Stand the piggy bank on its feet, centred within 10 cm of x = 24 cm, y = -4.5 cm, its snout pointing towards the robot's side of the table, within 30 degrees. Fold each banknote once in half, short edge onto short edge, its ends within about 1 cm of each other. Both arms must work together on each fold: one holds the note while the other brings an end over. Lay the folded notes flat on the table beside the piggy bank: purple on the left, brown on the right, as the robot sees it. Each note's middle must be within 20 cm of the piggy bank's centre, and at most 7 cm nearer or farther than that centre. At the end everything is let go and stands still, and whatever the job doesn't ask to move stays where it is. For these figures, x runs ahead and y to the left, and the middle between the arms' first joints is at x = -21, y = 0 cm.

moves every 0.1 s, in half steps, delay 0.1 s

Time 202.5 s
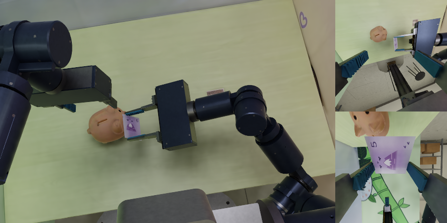C575 R471749306409540487513497401061e580754271 L458711308526597499597474500092e433616243

R493552528505488449500e475428606
R512548548510496449500e477422596
R526538564511504450500e479420583
R534526566510508456500e482426565
R532512558510508467500e486440547
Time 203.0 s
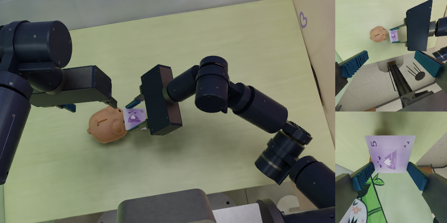C575 R473762317438577486515494401061e574736296 L458711308526597499597474500092e433616243

R520504537507506481500e493464528
R507500512503502495500e500488509
hold
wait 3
R504540515501502494500e498506495
R520628546503508484500e498522481
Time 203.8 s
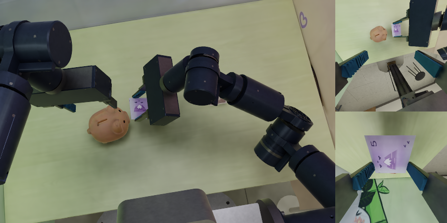C575 R477765323449585491512496401061e572729301 L458711308526597499597474500092e433616243

R544688560510510476500e501534471
R548656544509506478500e501526476
R523566516503502490500e498510490
R504510502
hold
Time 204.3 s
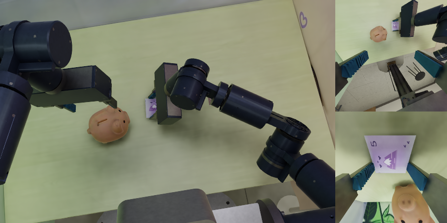C575 R485797333462592497506500400061e572734297 L458711308526597499597474500092e433616243

hold
hold
R500500500500500500531
R498498499500500500531
R492482494500500500515
R488466488
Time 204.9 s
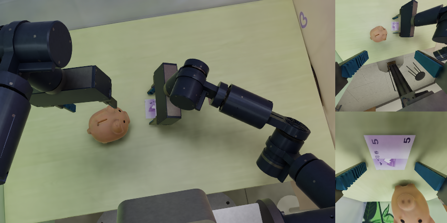C575 R485796332462592497506500400092e571733297 L458711308526597499597474500092e433616243

R478438478
R469414472
R466406470
R465406467
R465406467
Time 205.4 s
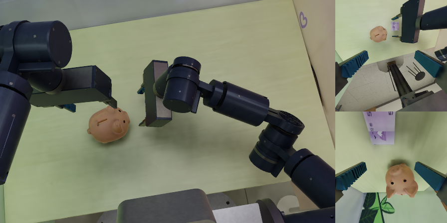C575 R477776326462592498506500400092e566727299 L458711308526597499597474500092e433616243

R464406469
R480446481
R496486496
hold
hold
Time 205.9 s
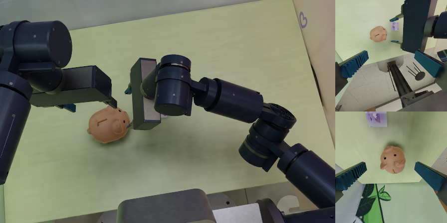C575 R471761321461592498507501400092e559720301 L458711308526597499597474500092e433616243

hold
R495504497506496501500e499504497
R478510489522486500500e495510491
R461516474537474502500e492514485
R451518456543464503500e494518481
R454516448537466502500e493516483
R468508460522476504500e495510488
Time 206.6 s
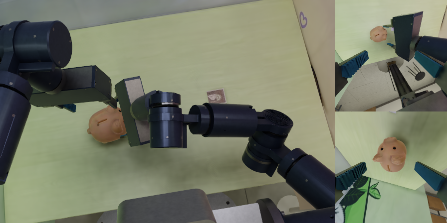C575 R463764314459590514527527408092e558722298 L458711308526597499597474500092e433616243

R488504483508492502500e500506496
hold
hold
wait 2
R491520505500498500500e497502496
R471562514500496500500e491508487
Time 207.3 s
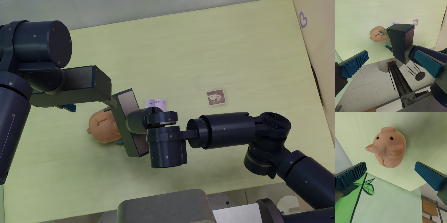C575 R460765311456588517533534412092e558724296 L458711308526597499597474500092e433616243

R460588523500494500500e486512478
R472572520e487510480
R488530505e495504493
R496504498
hold
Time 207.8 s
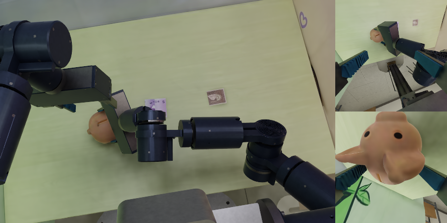C575 R454780315455588516536534413092e556726293 L458711308526597499597474500092e433616243

hold
hold
R501500498500500500494
R501500498500500500494
R500500500500500500488
R500500500500500500494
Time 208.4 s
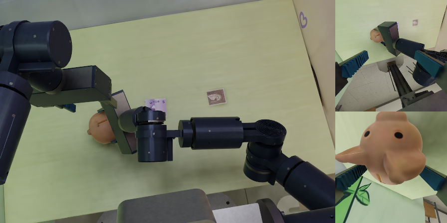C575 R454780315455588516536534413091e556726293 L458711308526597499597474500092e433616243

R500500500500500500494
R500500500500500500494
R500500500500500500504
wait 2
R507482504
R517464506
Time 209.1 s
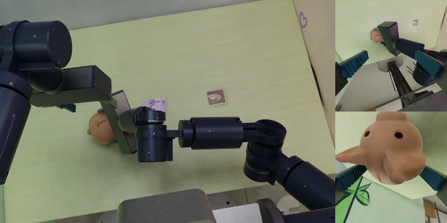C575 R454779314456588516536534413091e556725294 L458711308526597499597474500092e433616243

R530434512
R540410518
R525446512
R506490505
hold
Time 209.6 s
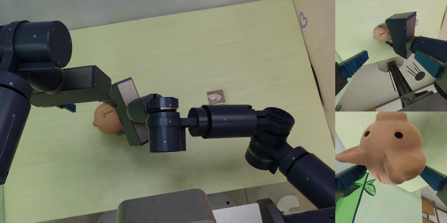C575 R460765317455588516536534413091e559722299 L458711308526597499597474500092e433616243

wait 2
R502500501500502500500e500500500
R509504504498508499500e500500500
R516510512496516496500e499502497
R522514518495524493500e497502496
R531516522495532493500e499502497
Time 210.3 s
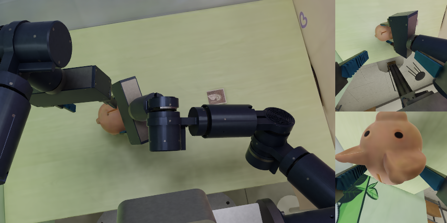C575 R463767319459589518528531409091e559722299 L458711308526597499597474500092e433616243

R537516525495538493500e501504498
R544518528495544493500e500506496
R549518531496548494500e500508496
R554518531496552494500e500506496
R557516530496556494500e498504495
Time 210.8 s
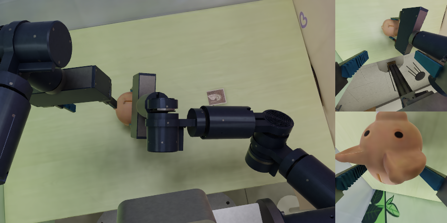C575 R475771326474593527490525404091e559723298 L458711308526597499597474500092e433616243

R558514531501556494500e498504495
R561512530503556495500e498506495
R561508526504558496500e498506495
R559504525506556496500e498504495
R558502522507552499500e500506496
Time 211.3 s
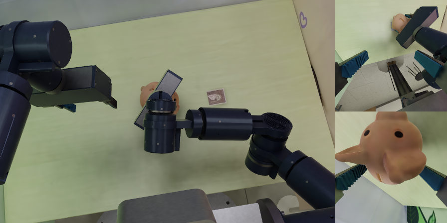C575 R493774335499593537438528427091e559725296 L458711308526597499597474500092e433616243

R556500518509550500500e502506496
R552498517510548498500e500504496
R545498513509542500500e498504495
R538496510509534500500e502506496
R532496507509528500500e501504498
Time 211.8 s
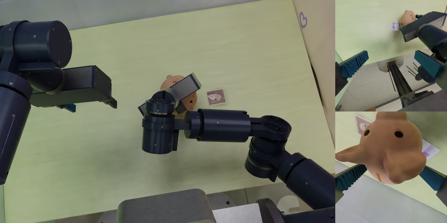C575 R506774339516589542413533462091e558726295 L458711308526597499597474500092e433616243

R522496504506520501500e501502498
R512498504504510500500e501502498
R504500502e500500500
hold
hold
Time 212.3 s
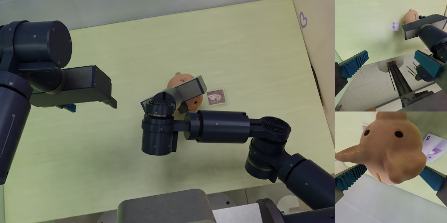C575 R509774340520588543410534472091e558726295 L458711308526597499597474500092e433616243

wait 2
R500508500e501502498
R500526500e504510496
R500530500e504512493
R503516499e502506496
R501502498
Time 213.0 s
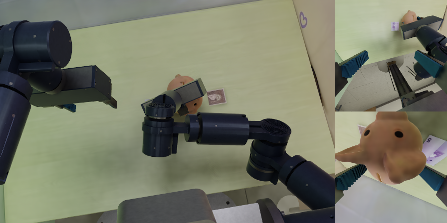C575 R509778340520588543410534472091e559728294 L458711308526597499597474500092e433616243

R500500500
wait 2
R500502500
R500504500
R500504500
hold
R500504500
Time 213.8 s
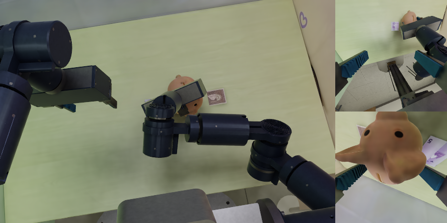C575 R509779340520588543410534472091e559728294 L458711308526597499597474500092e433616243

R500504500
R500504500
hold
R500504500e505492509
R500506500e505492509
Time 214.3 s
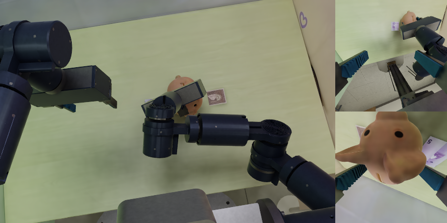C575 R509780339520588543410534472091e559728294 L458711308526597499597474500092e433616243

R500500500
R500500500
hold
hold
R500500500500500500514
R500498500
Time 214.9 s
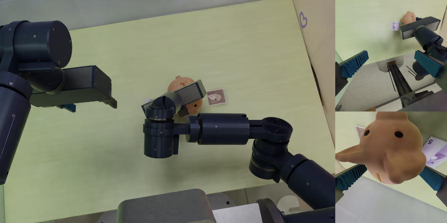C575 R509780340520588543410534472091e559727295 L458711308526597499597474500092e433616243

R495482493
R489466486
R483436476
R477410466
R486446480
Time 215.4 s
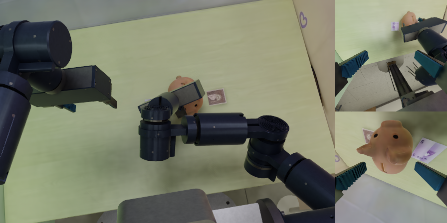C575 R507770336520588543410535472092e557724295 L458711308526597499597474500092e433616243

R496486496
hold
hold
hold
hold
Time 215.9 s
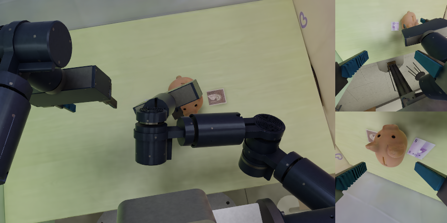C575 R505765334520588544410534472092e554721295 L458711308526597499597474500092e433616243

hold
hold
hold
hold
hold
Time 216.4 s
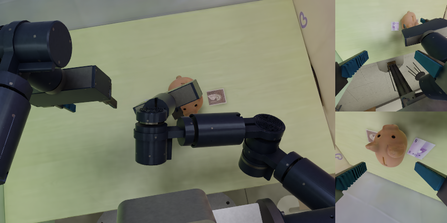C575 R505765334520588544410534472092e554721295 L458711308526597499597474500092e433616243

hold
hold
hold
hold
hold
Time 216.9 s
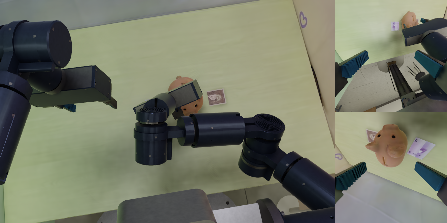C575 R505765334520588544410534472092e554721295 L458711308526597499597474500092e433616243

done
